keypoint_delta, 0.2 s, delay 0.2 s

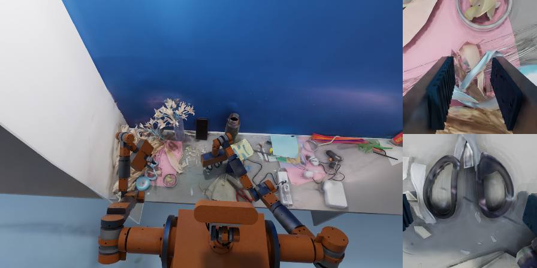R 68 1243 583, -1 100 5, 95 -1 32, 88. L -298 1173 547, 39 91 -14, -34 0 -94, 29. Camera 1273, -1 84 55, 100 1 0

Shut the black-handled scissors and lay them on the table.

R500504501504500501496500498 L502499501502500504499500495
